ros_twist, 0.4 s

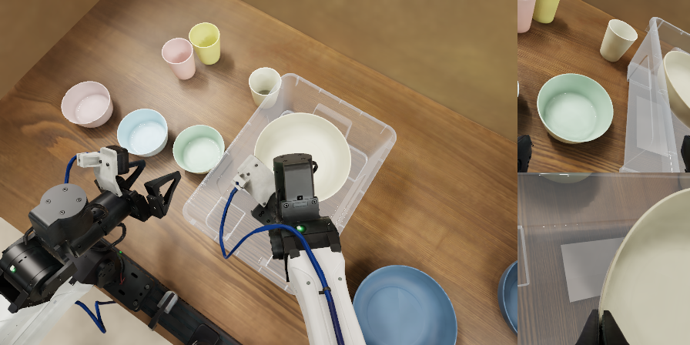R 309 51 115, 31 48 -82, 95 -16 26, 3. L 209 241 168, 92 -2 -40, 15 -91 39, 95. Camera 155 -39 755, 25 19 -95, 55 -83 -2

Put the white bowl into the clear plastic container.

right_twist: {linear: {x: 0.000, y: -0.003, z: -0.086}, angular: {x: 0.01, y: 0.00, z: -0.01}}
right_gripper: {position: 0.000}
left_twist: {linear: {x: 0.000, y: 0.000, z: 0.000}, angular: {x: 0.00, y: 0.00, z: 0.00}}
left_gripper: {position: 0.095}
